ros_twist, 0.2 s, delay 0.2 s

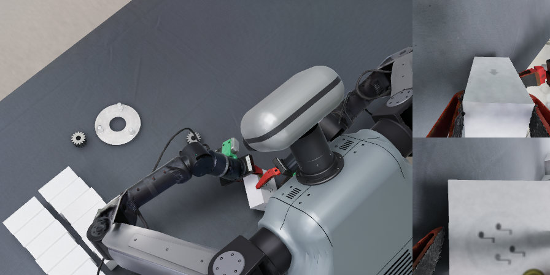R 159 -44 65, 6 80 -60, 32 55 77, 91. L 213 -31 75, -34 -55 -76, -39 -66 65, 46. Camera -81 399 1390, 32 -28 -90, -66 -75 0

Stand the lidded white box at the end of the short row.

right_twist: {linear: {x: -0.001, y: -0.041, z: 0.027}, angular: {x: 0.00, y: 0.00, z: 0.00}}
right_gripper: {position: 0.092}
left_twist: {linear: {x: 0.000, y: 0.000, z: 0.000}, angular: {x: 0.00, y: 0.00, z: 0.00}}
left_gripper: {position: 0.000}
